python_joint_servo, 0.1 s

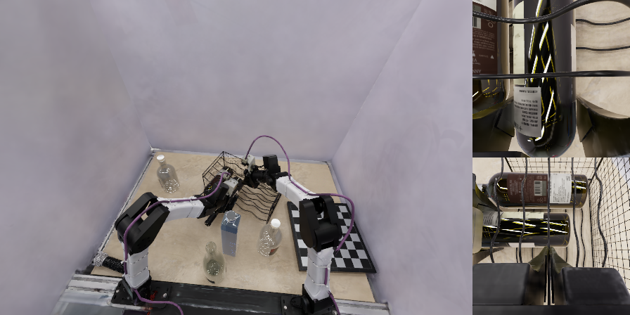R joints 19 118 88 -11 -37 -27, 470 -44 122, 36 77 -53, 90 -43 -1, 3. L joints -37 109 62 2 -12 -4, 389 51 41, 67 -25 -70, -44 -89 -10, 74. Camera -94 -27 873, 70 3 -72, 8 -100 3
right.servo_j([0.333, 2.054, 1.531, -0.187, -0.639, -0.477])
right.gripper.move(0.003)
left.servo_j([-0.646, 1.910, 1.081, 0.043, -0.208, -0.063])
left.gripper.move(0.074)

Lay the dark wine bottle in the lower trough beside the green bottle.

right.servo_j([0.334, 2.059, 1.524, -0.176, -0.637, -0.479])
right.gripper.move(0.000)
left.servo_j([-0.632, 1.956, 1.121, 0.057, -0.175, -0.053])
left.gripper.move(0.033)
